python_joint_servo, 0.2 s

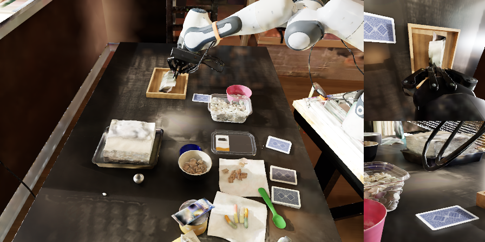R joints -32 68 -17 -56 30 136 53, 651 -548 50, 29 -10 -95, 91 -28 31, 9. Camera 901 649 770, -18 -75 -64, -97 23 0
arm.servo_j([-0.559, 1.180, -0.292, -0.975, 0.520, 2.371, 0.917])
arm.gripper.move(0.009)

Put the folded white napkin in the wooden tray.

arm.servo_j([-0.571, 1.241, -0.301, -0.890, 0.502, 2.318, 0.953])
arm.gripper.move(0.000)
